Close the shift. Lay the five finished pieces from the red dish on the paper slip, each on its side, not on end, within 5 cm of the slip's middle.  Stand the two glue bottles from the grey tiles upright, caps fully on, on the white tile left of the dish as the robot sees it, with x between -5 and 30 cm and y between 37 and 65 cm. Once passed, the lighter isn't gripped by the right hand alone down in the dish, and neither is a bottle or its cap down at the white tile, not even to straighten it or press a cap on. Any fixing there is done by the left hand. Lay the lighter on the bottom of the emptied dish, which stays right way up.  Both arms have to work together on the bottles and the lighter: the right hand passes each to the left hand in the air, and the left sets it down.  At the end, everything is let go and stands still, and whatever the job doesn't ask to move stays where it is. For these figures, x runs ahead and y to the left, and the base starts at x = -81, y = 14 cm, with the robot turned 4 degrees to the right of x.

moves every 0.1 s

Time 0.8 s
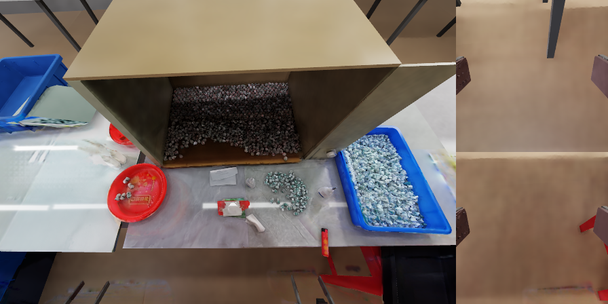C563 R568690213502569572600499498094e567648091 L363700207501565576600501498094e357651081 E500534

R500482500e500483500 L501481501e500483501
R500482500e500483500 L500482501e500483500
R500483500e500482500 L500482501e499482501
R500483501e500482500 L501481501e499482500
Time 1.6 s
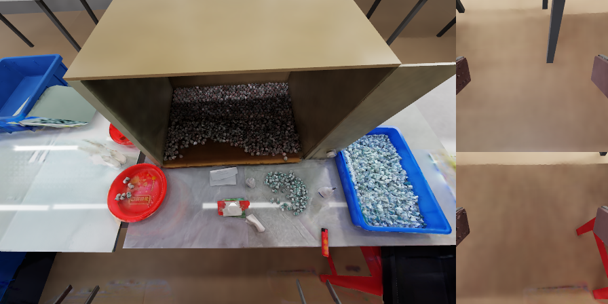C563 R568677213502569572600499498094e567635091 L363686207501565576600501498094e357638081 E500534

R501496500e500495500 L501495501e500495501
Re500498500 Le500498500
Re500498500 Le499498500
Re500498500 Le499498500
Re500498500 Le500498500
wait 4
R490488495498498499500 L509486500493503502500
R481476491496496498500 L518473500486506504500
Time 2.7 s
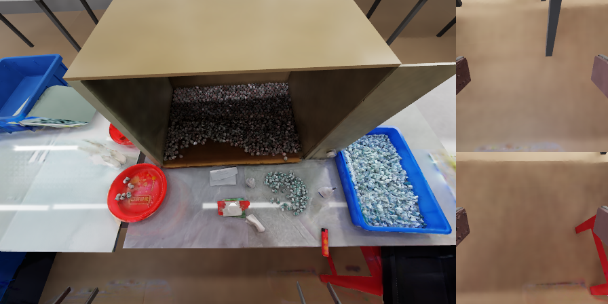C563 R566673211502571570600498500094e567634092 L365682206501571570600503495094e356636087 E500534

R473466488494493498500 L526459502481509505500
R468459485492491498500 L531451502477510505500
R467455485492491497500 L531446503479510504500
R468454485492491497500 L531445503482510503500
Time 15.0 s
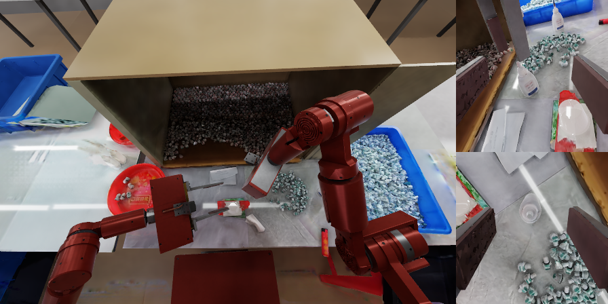C563 R517625291486599510554499584053e558592242 L494615274590530530521531407063e396629201 E500534

R499511501500509500500
R497522502500517501500
R497527501500511501500
R499529500500505500500
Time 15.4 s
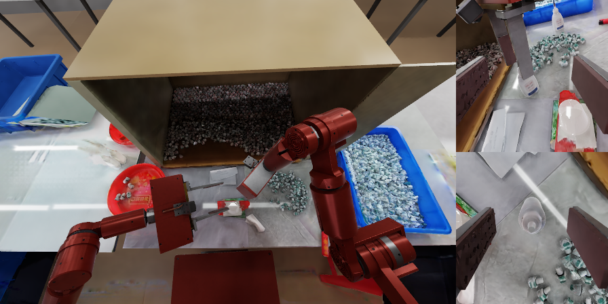C563 R516634291487598512567500574053e558597238 L494615274590530530521531407063e396629201 E500534

R500528499
R500525500
R500513500500500500461
R500503500500500500461
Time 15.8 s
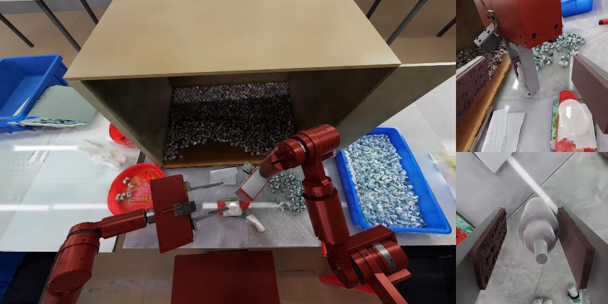C563 R515643290487599511568501573028e558602235 L494615274590530530521531407063e396629201 E500534

R500500500500500500477
R500500500500500500494
hold
hold
R501483500
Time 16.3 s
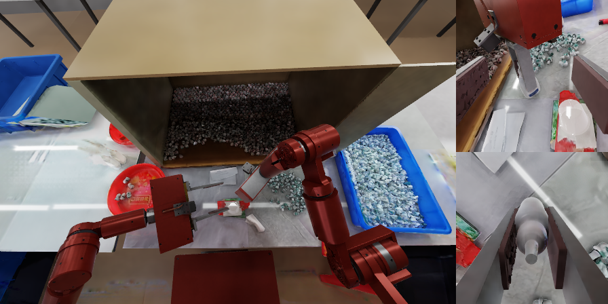C563 R515641290487599511568500573018e558601235 L494615274590530530521531407063e396629201 E500534

R501467500501500500507
R501461495507512501500
R503461488511525503500 Le489497506
R504474484513529506500 L514504504e497495509
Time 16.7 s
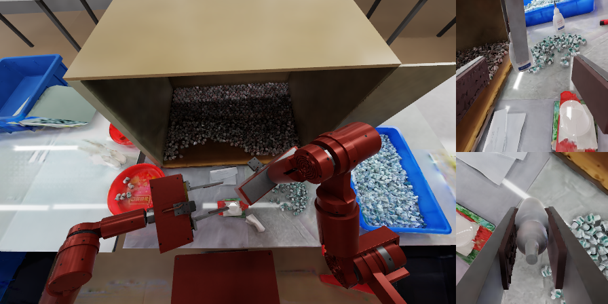C563 R517625288488596527584495553018e556601235 L495616275590530531521531407063e395628203 E500534

R504485484515530508500 L528509507
R504491486513524507500 L532509507
R503493488510518507500e503515487 L531509508499501499500
R501497494505510504500e506507496 L518504505e500493512
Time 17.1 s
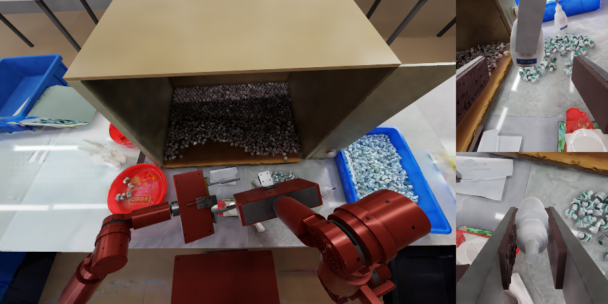C563 R518621282489588546597500522018e555609227 L507620278591530530521530407063e402626205 E500534

L504499501e492496508
hold
hold
hold
L509503503
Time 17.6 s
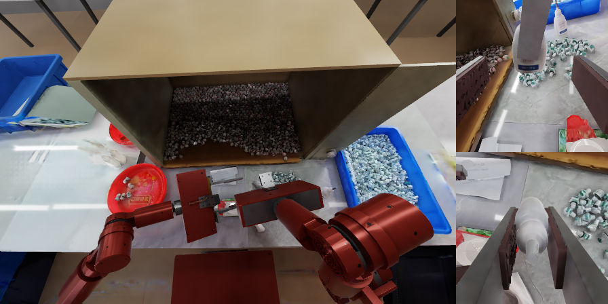C563 R518621282490588547598500521018e555610227 L509620279591530529520530407063e401625208 E500534

L517505505
L521505506
L523504507e504489515
L521504506e500488518
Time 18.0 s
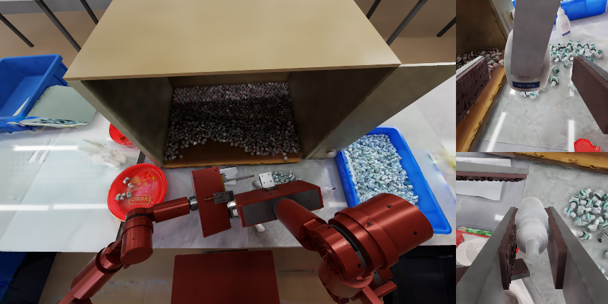C563 R518621282490588547598500521018e555610227 L518622282591529530520530407063e405623211 E500534

L518504507
L511502504501500500465
L503500501501500500465
L500500500500500500482e491496507
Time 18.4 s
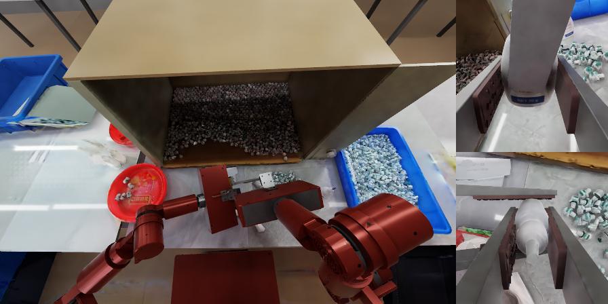C563 R518621282490588547598500521018e555610227 L522623283591529530520531407033e406621214 E500534

L500500500500500500495e491496507
L499500500
hold
hold
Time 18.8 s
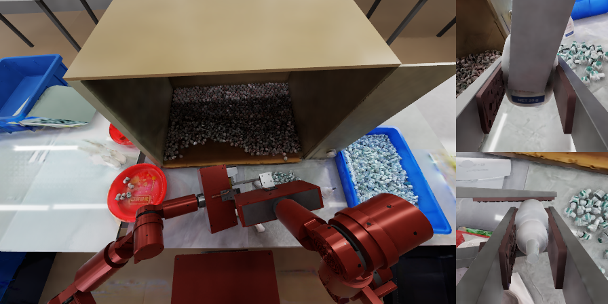C563 R518621282490588547598500521018e555610227 L521623283591529530520531407031e405620215 E500534

hold
hold
hold
hold
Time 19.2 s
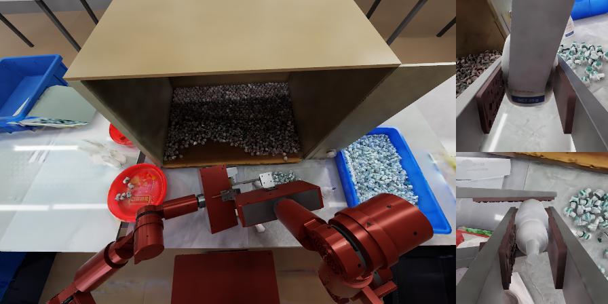C563 R518621282490588547598500521018e555610227 L521623283591529530520531407031e404620215 E500534

hold
R500500500500500500529
R500500500500500500529
R501488494499497499514
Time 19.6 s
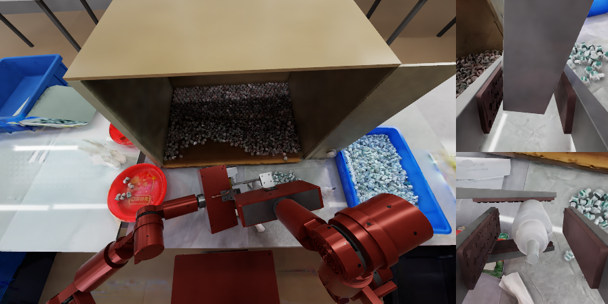C563 R519620281490588546598499522046e555609228 L521623283591529530520531407031e404620215 E500534

R502476488498495498500e502481518
R504477478494486497500e506479521 Le494496506
R507483470491476495500 Le494496506
R520491479493479496500 L483496501
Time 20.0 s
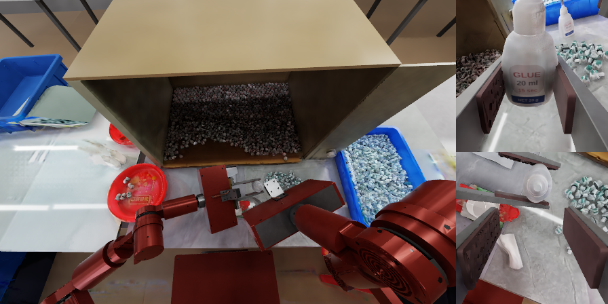C563 R522613272486593535589497546046e558602235 L520622283591529530520531407031e401619216 E500534

R531499488494484497500 L467493501
R537503495495489498500 L452492502
R539504500497491499500 L441490501499499501500
R540504501497491499500 L437494502498497501500
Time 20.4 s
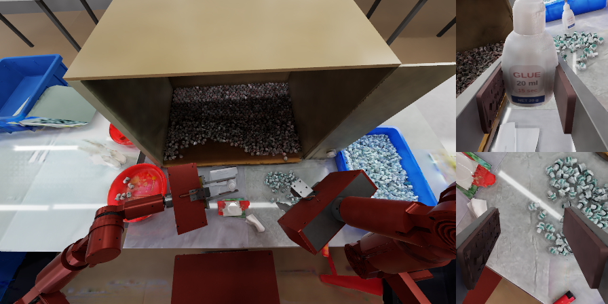C563 R538613271483595526579497562046e571602238 L498618283590530531521531407031e384620215 E500534

R540504500497492500500 L438498502497497500500
R536504500497493500500 L438502501496496500500
R532503500498493499500e536499501 L437502501496495500500
R518501500499496500500e524498501 L437503501496495500500
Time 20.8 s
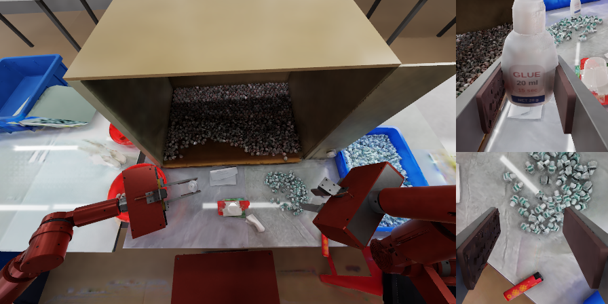C563 R552615271481596520572500569046e584603239 L471618282589531535527527407031e362618207 E500534

R505501500 L438502501496495500500
L438502501496495500500
L438502501496495499500
L438502502496495499500
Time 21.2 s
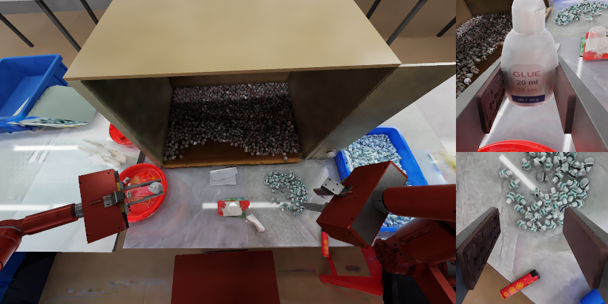C563 R553615271481596520572500570046e586603239 L444619282586532539534523409031e343611196 E500534

Re508497501 L437502502495495499500
Re509497502 L438504504495494499500
L438505506495493499500
L438506507495493498500
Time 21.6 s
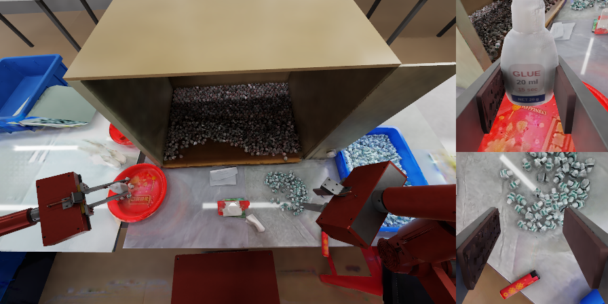C563 R553615271481596520571500570046e587602239 L416620282583532545542517411031e332605185 E500534

L438507509495493498500
L440507511495493497500
L440508512495493497500
Re509496502 L440510514495493497500
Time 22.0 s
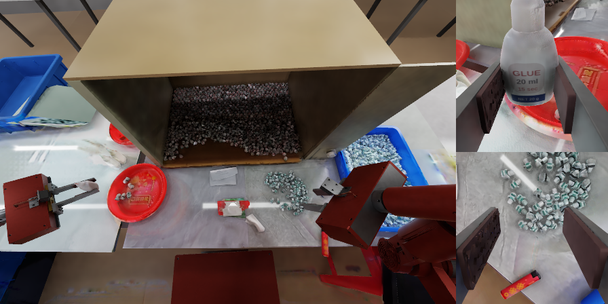C563 R553615271481596520572500570046e588602239 L389625285580532551551510414031e329603179 E500534

Re510496502 L441510517495492497500
L441510518495492497500
L441510518496492497500
L451512515497493497500e505498517
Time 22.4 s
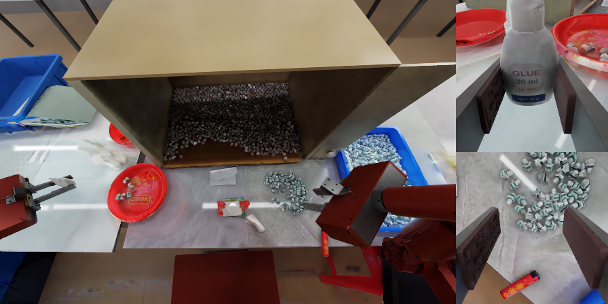C563 R553615271481596520571500570046e590602240 L364630290575532558560503420031e329601183 E500534

L462514512497494497500e506498519
L479519508498497498500
Re509496502 L490522506
Re510496502 L496522504
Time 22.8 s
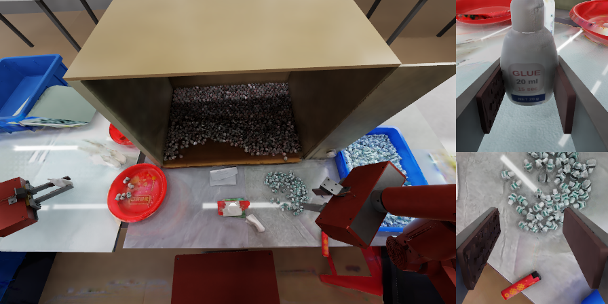C563 R553615271481596520571500570046e591601240 L355639292574530560563501422031e332602190 E500534

L498522503
L498512503498498500532
L498501503499498500532
L498500502499499501516
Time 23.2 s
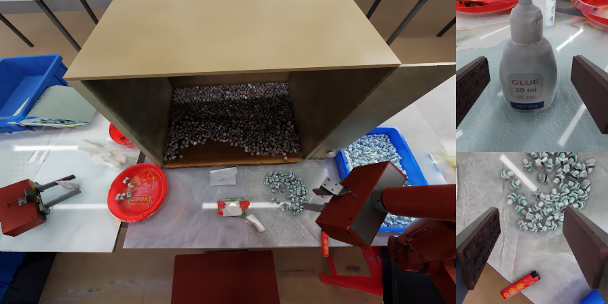C563 R553615271481596520571500570046e592601240 L356644292574530560563501422062e334603192 E500534

L497500502
L497499502
L497499503
L498500502
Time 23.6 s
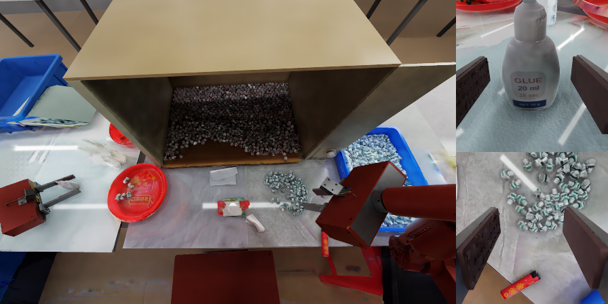C563 R553615271481596520571500570046e593601240 L356644292574531560563500423062e333603191 E500534

hold
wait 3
R516504506498504499506 L491497493
R533508511497507498506 L482494486
R545511515496509497500 L478481483
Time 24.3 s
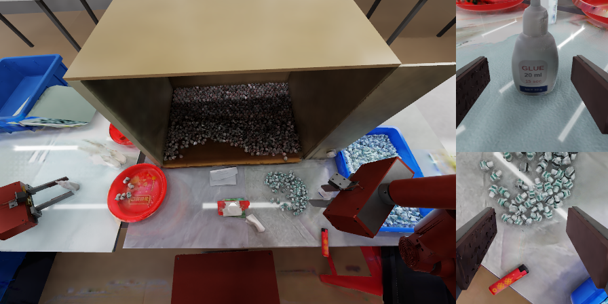C563 R562618275484597518576500565052e598600239 L351641289573532560564500423062e331601189 E500534

R551512517495510496500 L477468483
R545511515496509497500 L484460488
R539509512497508497500 L492453494
R521505506499504498500 L495462496
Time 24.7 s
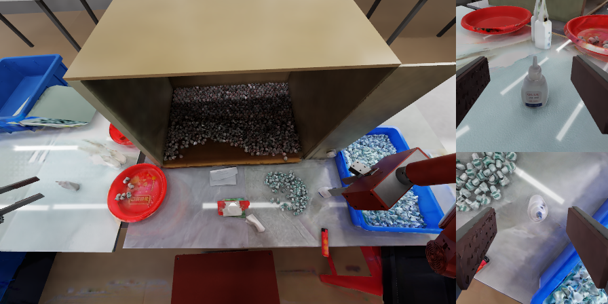C563 R579622281491599514584500555052e609599237 L345623284573531560563500423062e325595182 E500534

R505501502 L496472497e496495497
L498486499e500500500
L500497500
hold
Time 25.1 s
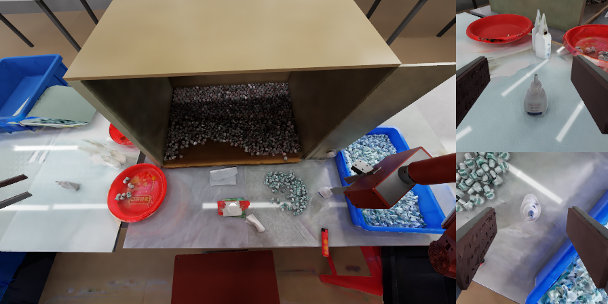C563 R580622281491598515584499555052e610600236 L344618284573531560564500423062e324594181 E500534

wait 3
R499514501500499500500
R498527502500497500500
R499533501
R500534500
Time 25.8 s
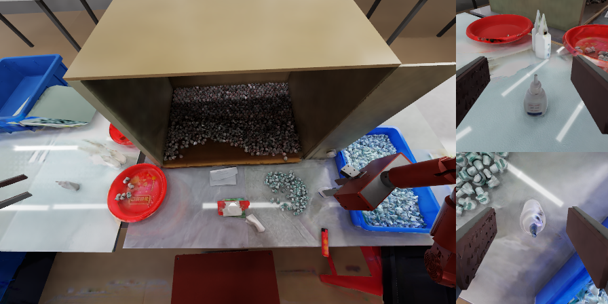C563 R579633282490598515582499557052e611605232 L344618284573531560564500423062e324594181 E500534

R500531499
R500528500
R500516500499499500462
R500504499499500500462
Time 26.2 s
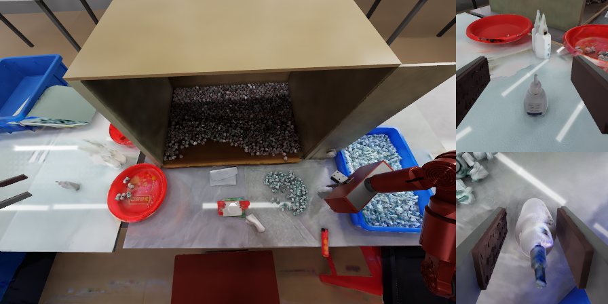C563 R579643282491599514582500558030e611610227 L344618284573531560564500423062e324594181 E500534

R500500500500500500478
R500500500500500500491
R501500500500500500491
R500499500500500500491
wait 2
R500483500 L519499498501502501500
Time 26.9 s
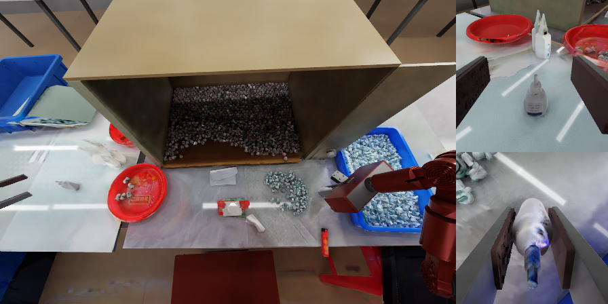C563 R579642282491599514582500558023e611609228 L346618284573532560563501422062e325595181 E500534

R500466500 L538499496502504502500
R480463502504504501490 L551500494502506502500
R460466502506508501490 L560499493503507503500
R447478502507509502490 L563499493503507503500e513520495
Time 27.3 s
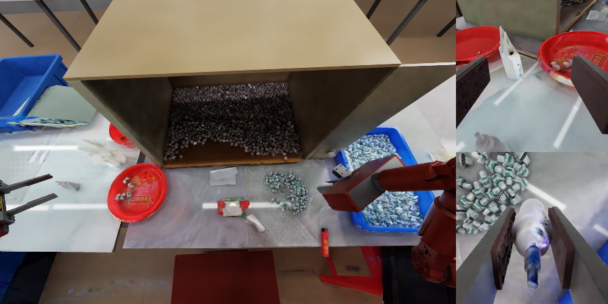C563 R568627282490597521587498550023e602605235 L369617282577532554555506417062e327600177 E500534

R439489503509510503490 L563499493503507503500e515520500
R436493502509511503490 L563498494504507502500
R436492501509511503490 L562498494503507502500
R436492501509510504490 L562498494503507502500
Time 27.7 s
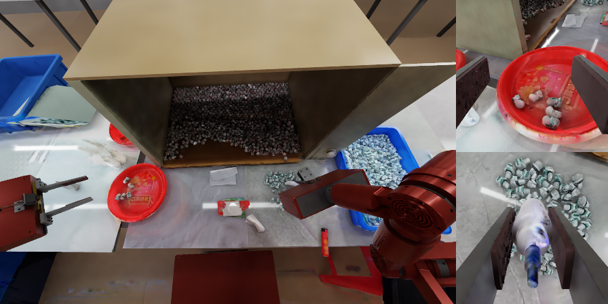C563 R541624282490593535594497533023e582606237 L397617280582533547546512412062e333607179 E500534

R436493502509510504490e444503494 L562498495503507502500
R445494501507509503490e450502491 L563498495502507502500
R453494500506507504490 L563497495501507502500e522513526
R475496500504504502490 L563497495501508501500e528514529
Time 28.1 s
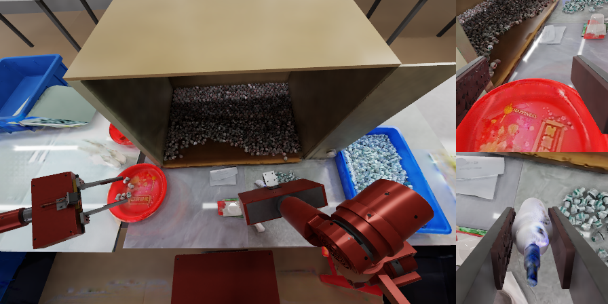C563 R519621282490588546598500522023e564607233 L424617279585535539536514408062e340612189 E500534

R494499500 L563497496502508500500
L563497495502507500500
L564497494502506501500
L563497493503505500500
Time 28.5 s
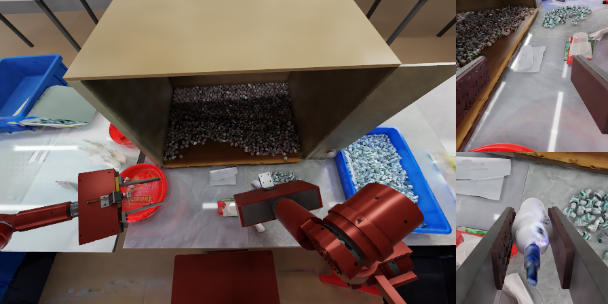C563 R518621282490588547598499522023e563607233 L452616278588535531527517405062e353617200 E500534

L563497492505505499500
L563497490506504500500
L563497490506503500500
L562499491506503499500
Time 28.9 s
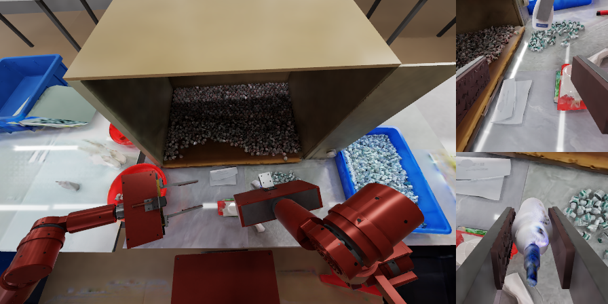C563 R518621282490588547598499521023e563607233 L480616275590532529521525406062e372622207 E500534

L560500493506502499500
L552503498504501499500
L545506502503500499500
L539507505
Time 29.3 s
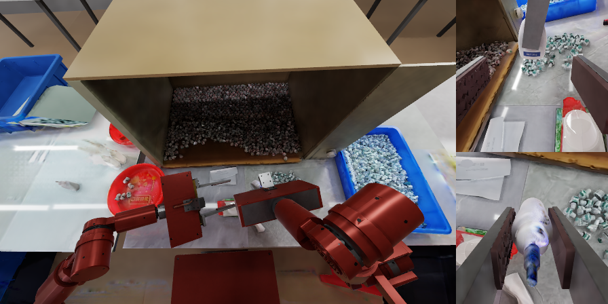C563 R518621282490588547598499521023e563607233 L501618276591530530521530407062e389625209 E500534

L533509507
L518504505e509495507
L504499501e498496505
hold
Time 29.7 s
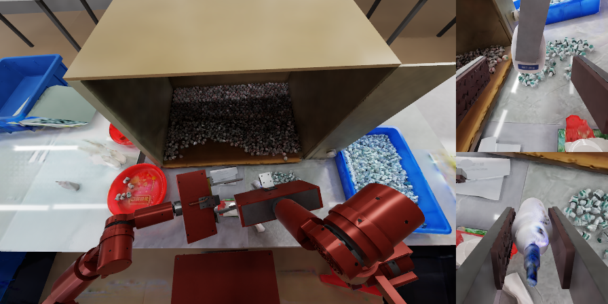C563 R518621282490588547598499521023e563607233 L508619278591529530520531407062e395624211 E500534

hold
hold
L509502503
L518504505
L522505506
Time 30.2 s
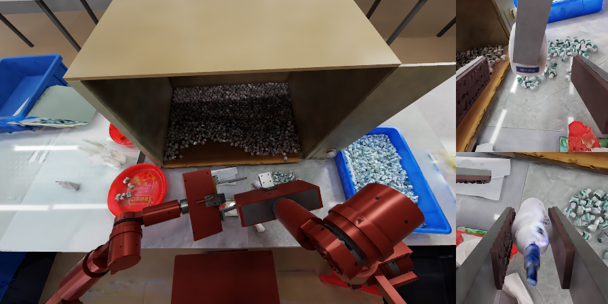C563 R518621282490588547598499521023e563607233 L513621280591530530521530407062e398623212 E500534

L523505507
L522504507e511490512
L520504506e508489512
L510501503501500501466
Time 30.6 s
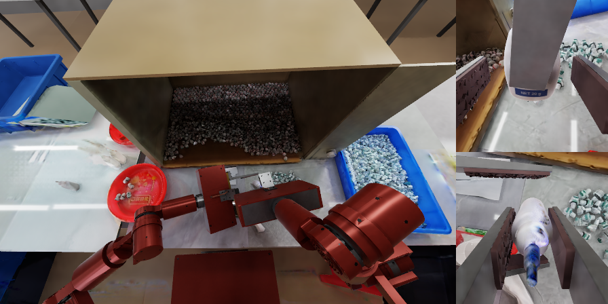C563 R518621282490588547598499521023e563607233 L521623283591530530521531407054e403620216 E500534

L503499500500500500466
L501500500500500500482
L500500500500500500493
L500500500500500500493
L500499500500500500493
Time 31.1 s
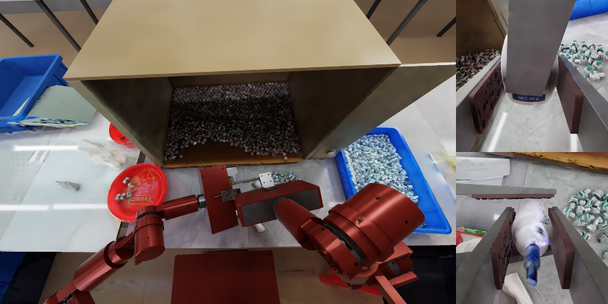C563 R518621282491588547598499521023e563607233 L521623283591530530521531407036e404619216 E500534

R500500500500500500523
R500500500500500500523
R501487494499497499512
R502475488498495498500
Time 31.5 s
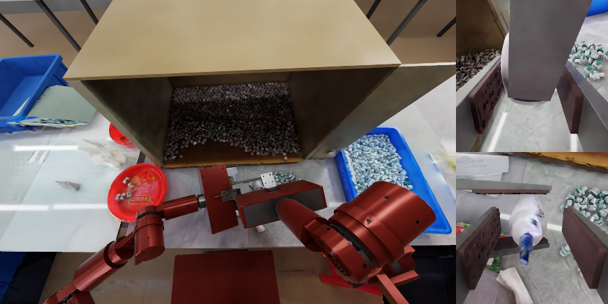C563 R519618280491589545597498523045e563605235 L521623283591530530521531407036e403619216 E500534

R504477479495485497500
R506483469491476495500 Le495497505
R519492477492480496500 L483497501e481499505
R531499489494484498500 L467493501
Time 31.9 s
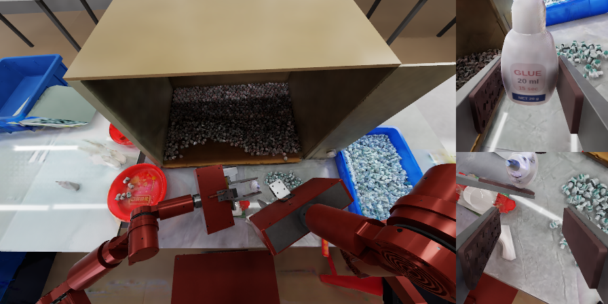C563 R525612271485593532586497551045e566599239 L517621283591529530521531407036e398619216 E500534

R537503496495488498500 L452492501
R539504499497491499500 L442491501
R540505500497491499500 L438494502498498500490
R540505500497491499500 L438498502497497500490
